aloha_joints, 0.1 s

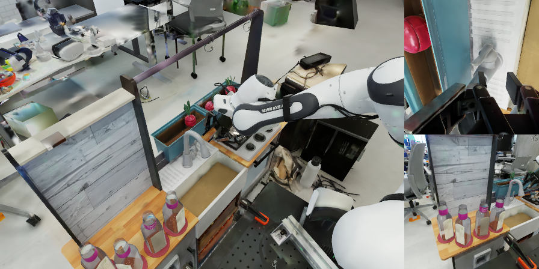R joints -79 72 52 -100 -48 156 -105, 642 -274 154, 45 27 -85, -89 3 -46, 32. Camera 153 295 919, 48 -52 -71, -74 -68 0
[-1.375, 1.264, 0.912, -1.744, -0.835, 2.729, -1.830, 0.36]

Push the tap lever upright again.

[-1.492, 1.148, 0.975, -1.887, -0.820, 2.687, -1.816, 0.82]
